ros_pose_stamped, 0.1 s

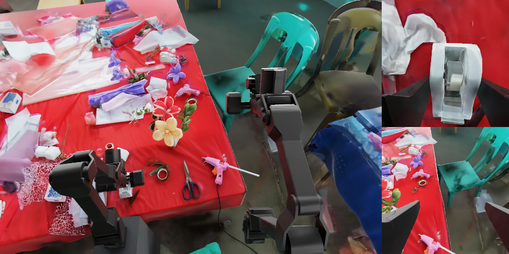R 352 -227 409, 78 2 -63, 1 -100 -1, 86. L 228 258 25, 26 4 -97, 14 -99 -1, 48. Camera -134 -24 975, 56 -1 -83, -3 -100 -1
right_pose: {position: {x: 0.3517, y: -0.2265, z: 0.4086}, orientation: {x: -0.902, y: -0.003, z: -0.432, w: 0.007}}
right_gripper: {position: 0.0858}
left_pose: {position: {x: 0.2278, y: 0.2576, z: 0.0254}, orientation: {x: -0.989, y: -0.070, z: -0.130, w: 0.013}}
left_gripper: {position: 0.0481}

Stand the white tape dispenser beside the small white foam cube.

right_pose: {position: {x: 0.3517, y: -0.2264, z: 0.4086}, orientation: {x: -0.902, y: -0.003, z: -0.432, w: 0.007}}
right_gripper: {position: 0.0860}
left_pose: {position: {x: 0.2286, y: 0.2576, z: 0.0352}, orientation: {x: -0.989, y: -0.070, z: -0.129, w: 0.013}}
left_gripper: {position: 0.0040}
